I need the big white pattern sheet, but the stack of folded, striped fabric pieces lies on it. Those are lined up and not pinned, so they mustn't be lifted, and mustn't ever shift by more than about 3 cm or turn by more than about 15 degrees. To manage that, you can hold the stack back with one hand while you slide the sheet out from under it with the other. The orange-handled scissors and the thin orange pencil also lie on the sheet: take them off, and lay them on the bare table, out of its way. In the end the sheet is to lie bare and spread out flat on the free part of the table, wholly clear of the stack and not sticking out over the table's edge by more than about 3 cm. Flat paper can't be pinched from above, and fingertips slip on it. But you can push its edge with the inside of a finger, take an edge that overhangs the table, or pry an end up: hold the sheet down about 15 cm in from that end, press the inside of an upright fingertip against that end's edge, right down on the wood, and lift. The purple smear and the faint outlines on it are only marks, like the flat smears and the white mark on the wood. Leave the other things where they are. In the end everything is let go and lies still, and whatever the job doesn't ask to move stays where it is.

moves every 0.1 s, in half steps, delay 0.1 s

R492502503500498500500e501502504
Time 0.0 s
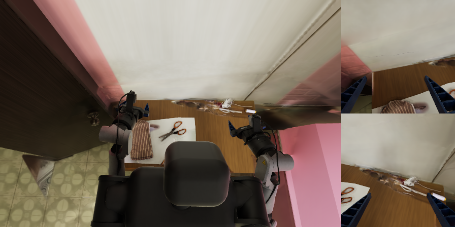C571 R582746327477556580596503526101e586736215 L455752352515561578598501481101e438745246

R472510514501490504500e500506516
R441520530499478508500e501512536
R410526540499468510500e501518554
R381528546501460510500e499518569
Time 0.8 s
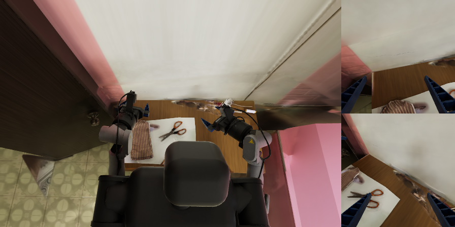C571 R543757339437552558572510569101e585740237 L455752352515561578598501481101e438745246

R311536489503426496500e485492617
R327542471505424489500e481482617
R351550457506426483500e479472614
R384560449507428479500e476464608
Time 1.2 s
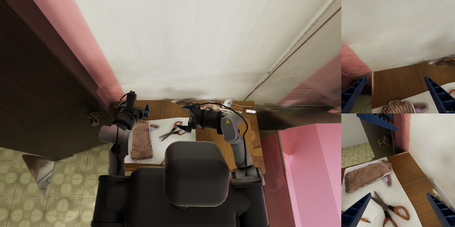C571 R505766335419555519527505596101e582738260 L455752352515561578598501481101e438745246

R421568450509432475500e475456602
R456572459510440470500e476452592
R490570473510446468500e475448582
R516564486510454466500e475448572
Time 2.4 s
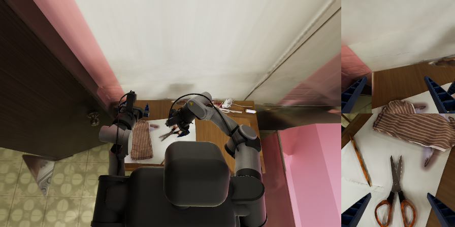C571 R502793326457586474450500586101e572717294 L455752352515561578598501481101e438745246

hold
hold
R500504500500500500460
R500508500500498500460
R500510498500498500469
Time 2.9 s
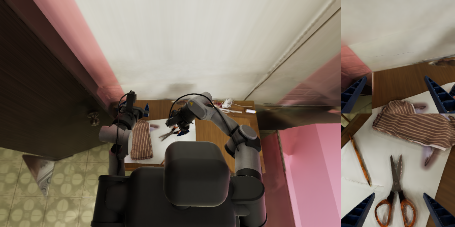C571 R502794326457586474450500586078e572717294 L455752352515561578598501481101e438745246

R499508496500498500487
R499510496e505490507
R499512496e505488507
R506510499
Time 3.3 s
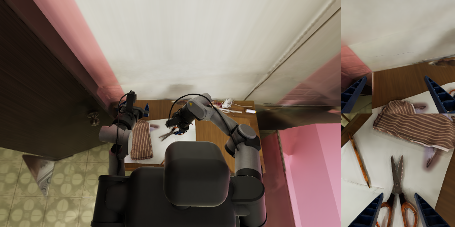C571 R502796326456586474449500586056e571716294 L455752352515561578598501481101e438745246

R504508497
R502510498
R501512496
R501512494500498500500
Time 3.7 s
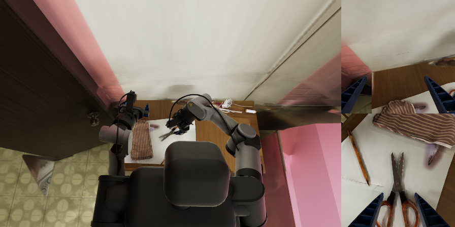C571 R502797326457586474449500586056e571716295 L455752352515561578598501481101e438745246

R499510496
R500512498e497494504
R500512498e497492506
R504510501
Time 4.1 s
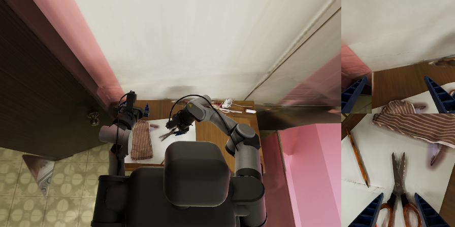C571 R502799325457586474448500585056e571716295 L455752352515561578598501481101e438745246

R502508500
R498510498
R498510498
R500512498
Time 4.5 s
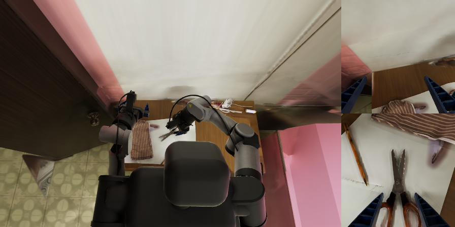C571 R502801325457587474448500585056e570716295 L455752352515561578598501481101e438745246

R500512498
R499510496
R499510496
R499510496
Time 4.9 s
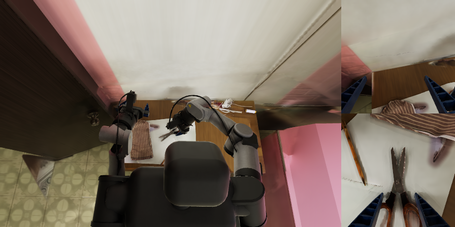C571 R503803325457587474448500585056e569716295 L455752352515561578598501481101e438745246

R499510496
R498512498
R500512498
R500500500
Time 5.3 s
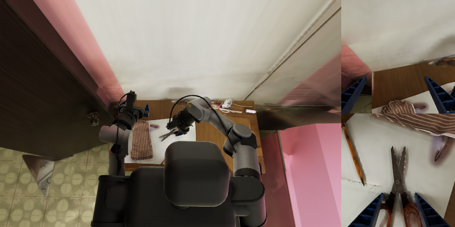C571 R503804325457586474448500585056e568717295 L455752352515561578598501481101e438745246

hold
hold
hold
hold
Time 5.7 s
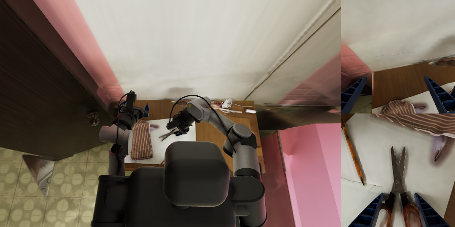C571 R503804325457586474448500585056e568717295 L455752352515561578598501481101e438745246

R502500500
R502498500
R500498498498500500460
R500500498498500500460
R500500500500500500460
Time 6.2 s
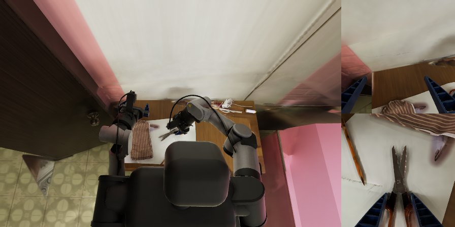C571 R503804325457586474448500585035e568717295 L455752352515561578598501481101e438745246

R500498500500500500472
R500498500500500500472
R500500498500500500472
R500482498
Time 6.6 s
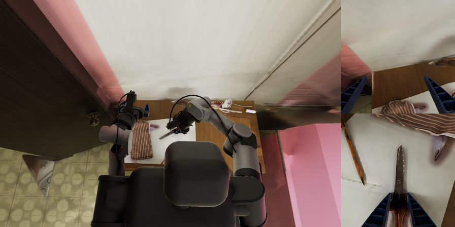C571 R503804325457586474448500585028e569716295 L455752352515561578598501481101e438745246

R500464500
R500432502
R499408504
R497438504
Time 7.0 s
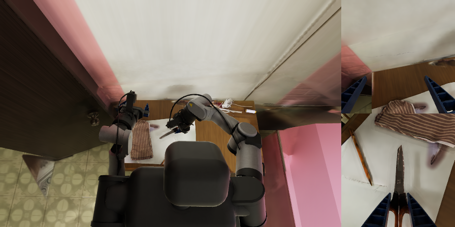C571 R503795325458586473449501586028e573714296 L455752352515561578598501481101e438745246

R497480504
hold
hold
R498498498498502502490e502502498
R493498495497506504490e505512491
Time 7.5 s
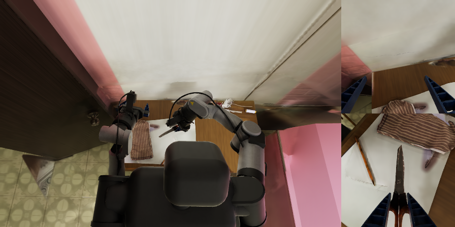C571 R503789325457586474448500586028e576712296 L455752352515561578598501481101e438745246

R489500491495514509490e512524480
R482498488492522513490e518536469
R487496492490530517490e523546457
R494494499488536518490e529552446
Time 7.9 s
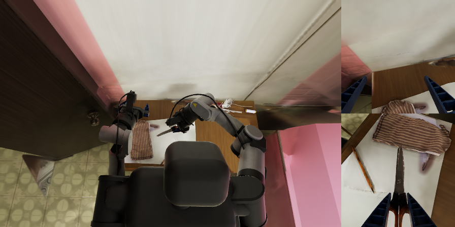C571 R500789324448582476459501591028e578717292 L455752352515561578598501481101e438745246

R509496505488544518490e532554435
R526496515488552518490e534556421
R556502525486560516490e537554410
R585508531487566512490e535548401
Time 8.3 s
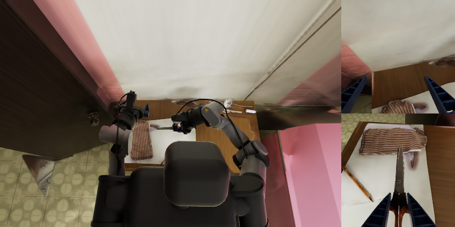C571 R504788327433574490492506599028e584727278 L455752352515561578598501481101e438745246

R617516531489570506490e536542390
R648522523488574502490e533532385
R677526511488576498490e531522381
R699528492489574491490e526512379
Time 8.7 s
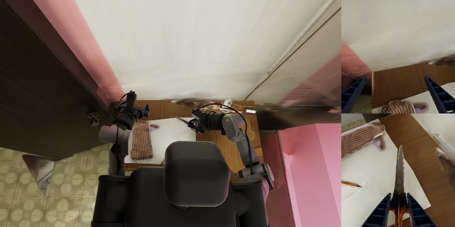C571 R530791333433572519542514590028e591735257 L455752352515561578598501481101e438745246

R712526474490572487490e523502382
R716520455492568483490e519492386
R710512440491562479490e515484397
R694502430491556479490e510480408
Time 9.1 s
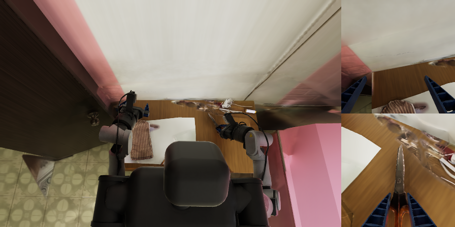C571 R573795328458580542581513557029e595735234 L455752352515561578598501481101e438745246

R668492429493546481490e508478420
R636488434495536480490e505478435
R600488448498526484490e502482451
R558490468499516492490e500488472
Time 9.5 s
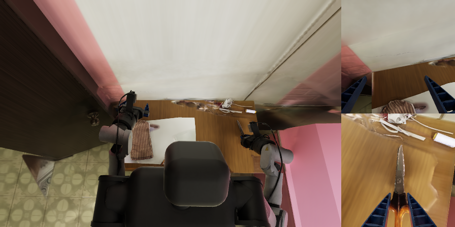C571 R604794315483586548596502529029e597732220 L455752352515561578598501481101e438745246

R524494487499506496490e500496488
R506498497
hold
hold
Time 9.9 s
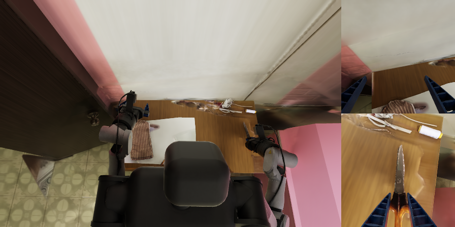C571 R610793312488587548597500524029e597731217 L455752352515561578598501481101e438745246

hold
R500510500
R500522500
R500530498
R500530502
R498530502
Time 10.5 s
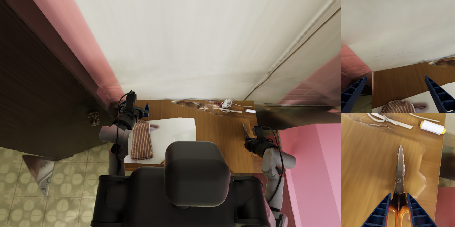C571 R610798312488587548597500524029e596731217 L455752352515561578598501481101e438745246

R498520502
R498516502
R501516504
R500514502
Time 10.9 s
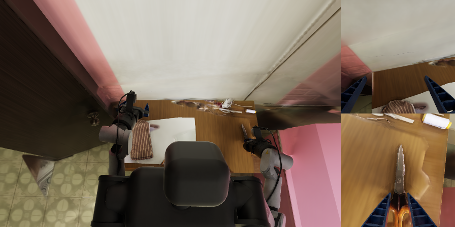C571 R610802312488587548597500524029e594732218 L455752352515561578598501481101e438745246

R500508502
R500502502500502502514
R500500502500502502514
R500500502500500500511
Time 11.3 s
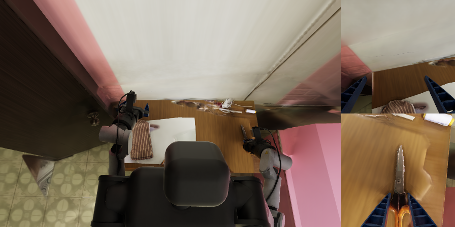C571 R610804312488587548597500524034e594733218 L455752352515561578598501481101e438745246

hold
hold
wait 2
R500482500
R500466500
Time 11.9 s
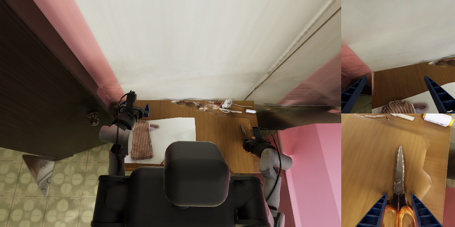C571 R609803312488587548597500524041e595732218 L455752352515561578598501481101e438745246

R501428496
R502398488
R505432491
R504480497e511486490
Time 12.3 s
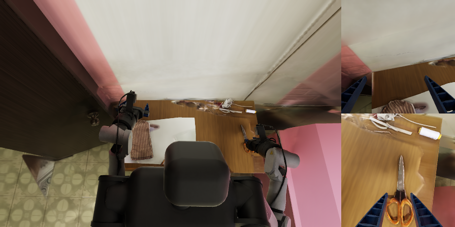C571 R609789311488587548597501524041e598729216 L455752352515561578598501481101e438745246

R499500496e507492493
hold
hold
hold
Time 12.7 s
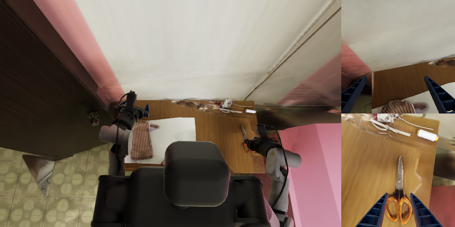C571 R610788310488587548597500524041e599728215 L455752352515561578598501481101e438745245

hold
L509516491498504502500e499500490
L533558459491518511500e497500462
L565612415481534521500e494498426
L594648369475546522500e493490398
L614658327470554516500e494480382
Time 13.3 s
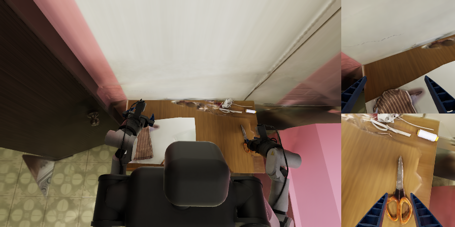C571 R610788310488587548597500524041e599728215 L465767340521568570593508463101e438744235

L621646298469556510500e500468379
L615612299474550501500e503462389
L596576326477538497500e504462411
L561542385486524498500e503474447
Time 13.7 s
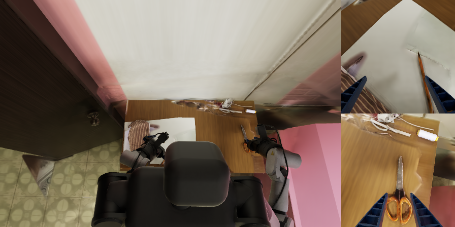C571 R610788310488587548597500524041e599728215 L489793302539581545572504430101e437739213

L524514452494510499500e501488478
L503504490
hold
hold
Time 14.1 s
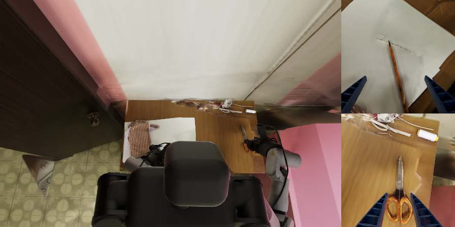C571 R610788310488587548597500524041e599728215 L494796292543582538566500425101e438736208

hold
L502504500500498500460
L504510501500498500460
L506512501500500500460e481502513
L506510501500500500463e474502516
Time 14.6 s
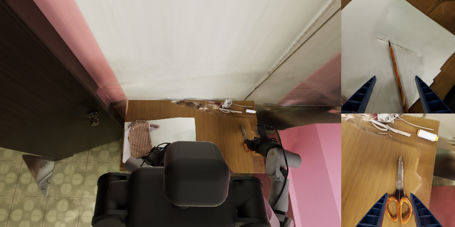C571 R610788310488587548597500524041e599728215 L495798292543582538567500426061e438736208

L504510503502502500476
L504512503500500500491
L504510501
L504508499
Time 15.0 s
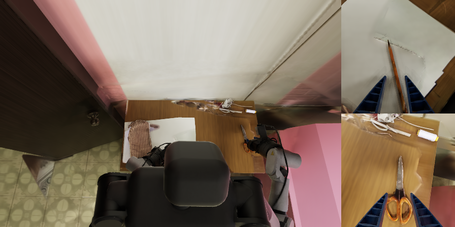C571 R610788310488587548597500524041e599728215 L495800293542582538567500426032e435737210

L502510500e481500511
L500512500e478500513
L500512500
L500510500
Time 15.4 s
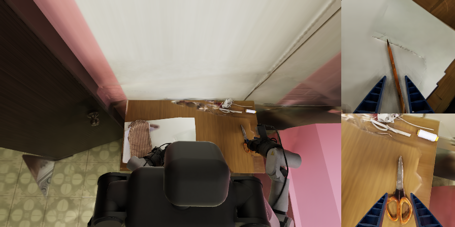C571 R610788310488587548597500524041e599728215 L496802293542582538567500426032e434737211

L500508500
L500508500
L500508500
L500508500
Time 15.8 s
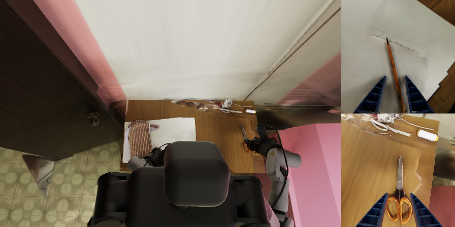C571 R610788310488587548597500524041e599728215 L496803293542582538567500426032e433737212

L502508500
L500508500
L500500500
hold
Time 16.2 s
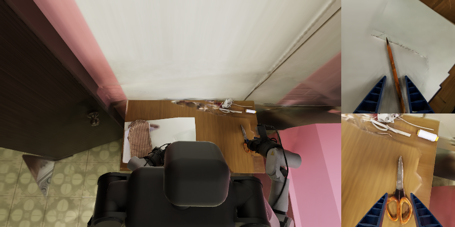C571 R610788310488587548597500524041e599728215 L496804293543582539567500426032e433737212

hold
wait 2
L500502500
hold
L500502500500500500467
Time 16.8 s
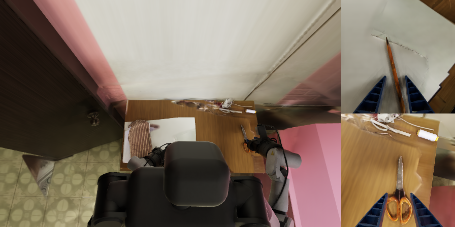C571 R610788310488587548597500524041e599728215 L496804293543582538567500426032e433737212

L500502500500500500467
L498504500500500500482
L498504500
L498502500
